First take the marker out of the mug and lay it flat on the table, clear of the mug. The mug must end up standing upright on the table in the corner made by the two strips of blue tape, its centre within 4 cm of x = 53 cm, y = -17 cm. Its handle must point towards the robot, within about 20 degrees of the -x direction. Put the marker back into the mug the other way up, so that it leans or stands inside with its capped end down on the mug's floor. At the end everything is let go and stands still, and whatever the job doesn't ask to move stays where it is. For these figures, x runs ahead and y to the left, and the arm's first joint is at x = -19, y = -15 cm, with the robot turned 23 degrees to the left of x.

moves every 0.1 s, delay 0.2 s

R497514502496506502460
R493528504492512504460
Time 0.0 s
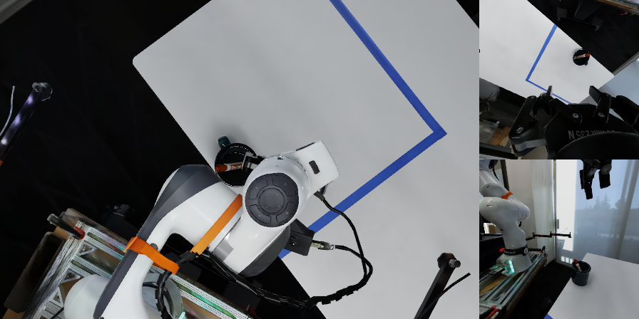C584 R523784273514597520406507532088e436716169

R490541506488517506460
R490548506485520508460
R495536504488516506469
R497536504488517507479
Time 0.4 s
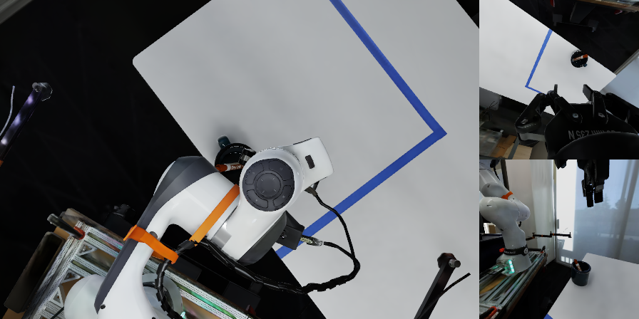C584 R520791275511599513409505541059e437714173

R496535504488519508489
R498524504491516507500
R496528507490517508500
R494531508490519510500
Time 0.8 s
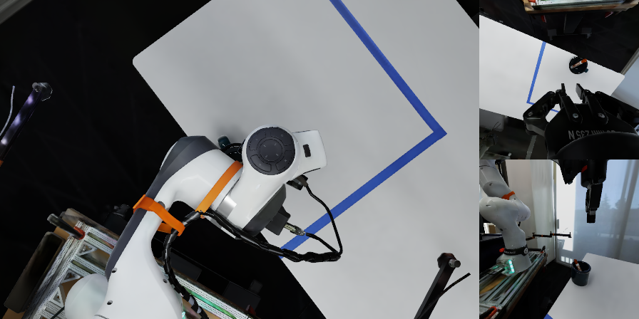C584 R517804275506600500417505555033e441711183

R495524508492516509500
R495528509491517510500
R494532510490519512500
R495524509492516510500
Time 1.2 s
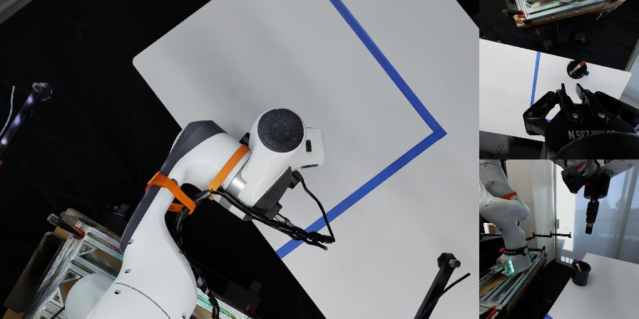C584 R515813276498600492426504567033e447709191

R495529510492517511500
R493533511492519513500
R495524509493515511500
R494529510493517512500
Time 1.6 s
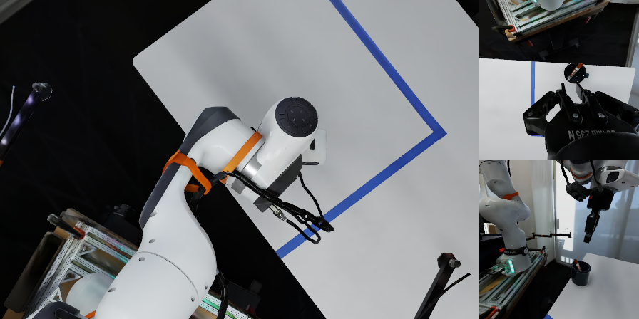C584 R512823277487598486437503577033e453708201

R493532511493519513500
R495524510494516511500
R495527509495516512500
R496525510495516512500
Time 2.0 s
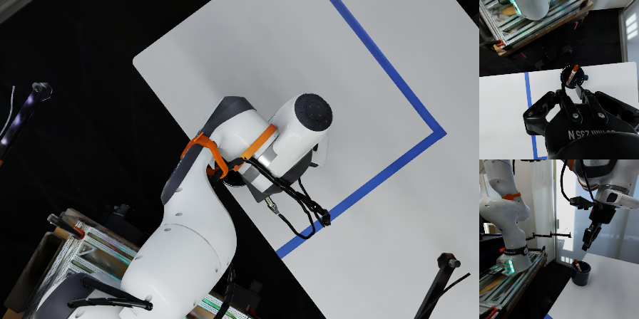C584 R509833279474595483449501586033e460709210

R496525509496516512500
R498517508496512509500
R499514507497510508500
R499511508498509507500
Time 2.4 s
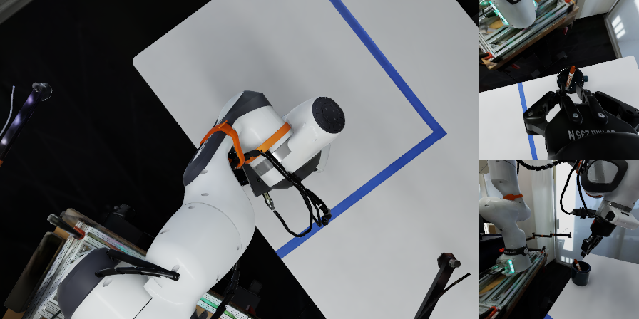C584 R507841280463592484462500592033e466711217

R498509508498509507500
R499508507498508506500
R499508507498507506500
R500507506498507505500
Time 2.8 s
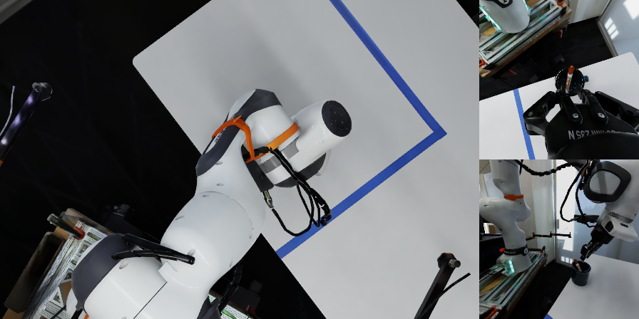C584 R506846281457589486468500595033e470713221

R500507506499507505500
R500506506499507505500
R501504506499506504500
R502502506499504503500
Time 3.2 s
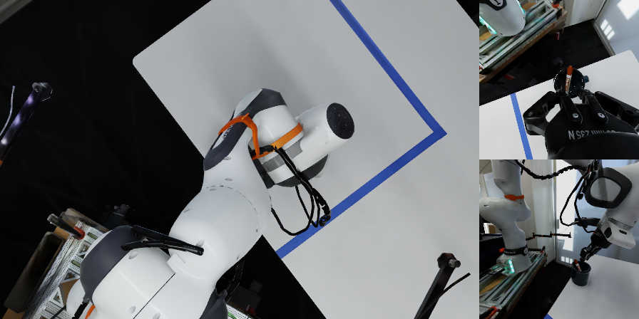C584 R505849282453587487473500596033e472714224

R502500506499503502500
R502498506500503502500
R502497505500503502500
R502497505500503502500
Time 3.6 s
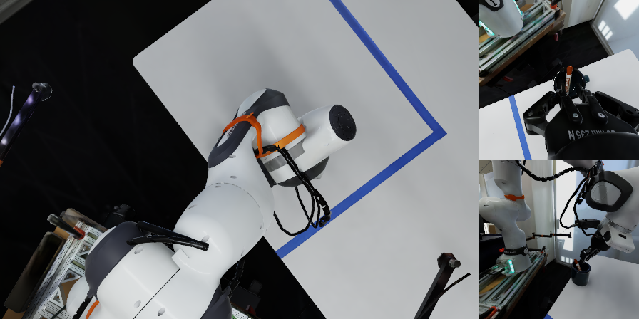C584 R505850282452587487475500597033e473715225

R502497505500503502500
R502498504
R501498502
hold
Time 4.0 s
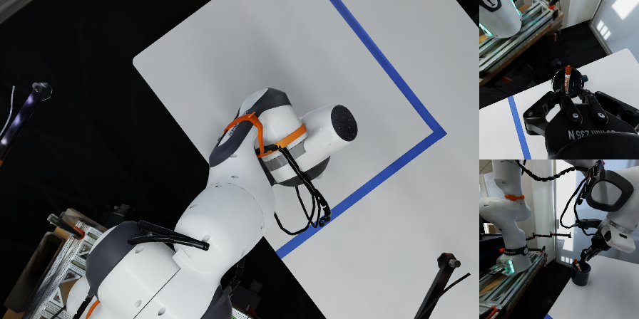C584 R505850283451586488476500597033e473715225

hold
hold
hold
hold
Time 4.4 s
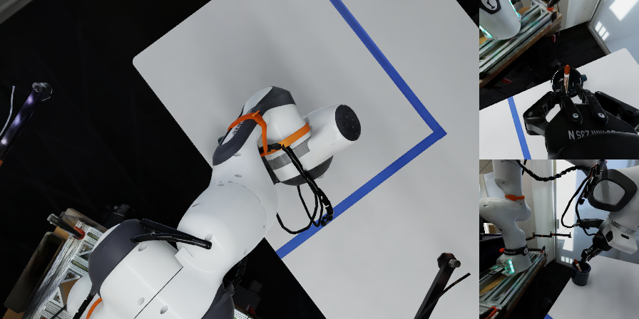C584 R505850283450586489477500597033e474715226

hold
R492513498
R485523497
R482529496
R481532496
R482529496
R485525497501498498500
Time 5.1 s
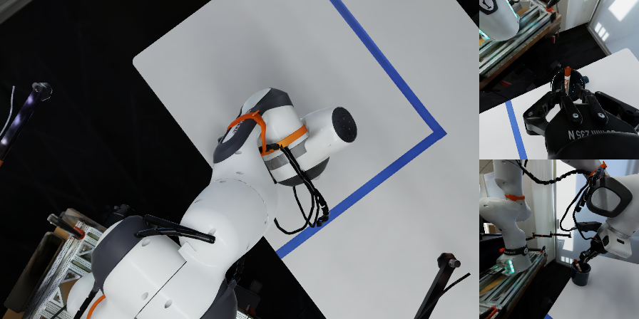C584 R502854282448585488479501598033e475716227

R488520498502498497500
R490517498502498497500
R491515498503498497500
R492513498503498498500
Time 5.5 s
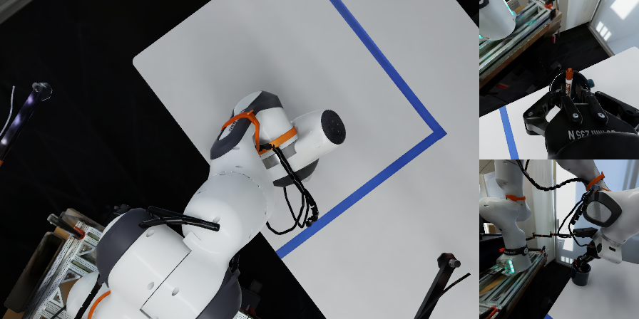C584 R499860282448584487479502598033e476718230

R492513498503498498500
R492513498502498498500
R493512498502498498500
R494510498502497498500
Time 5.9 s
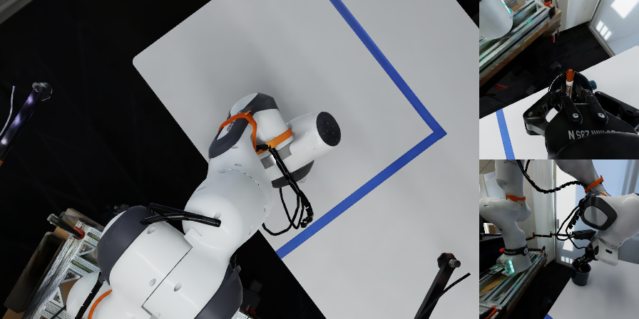C584 R497863281448584488479502598033e476718231

R496507499503497497500
R497506499503498497500
R497505499503498497500
R497504498503498498500
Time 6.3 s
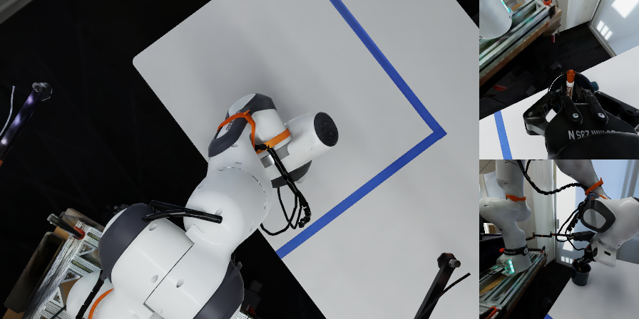C584 R496864281448584487479502598033e477719232

R496503498502498498500
R497501499
R498498499
R499497500
